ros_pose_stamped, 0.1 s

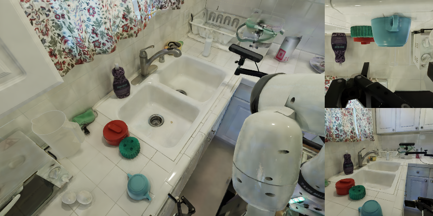R 424 376 88, 96 -16 -21, 17 99 0, 89. Camera 344 476 766, 36 -54 -76, -83 -56 0
pose: {position: {x: 0.4240, y: 0.3755, z: 0.0880}, orientation: {x: 0.065, y: 0.775, z: -0.052, w: 0.626}}
gripper: {position: 0.0886}

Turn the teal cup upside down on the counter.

finished: true
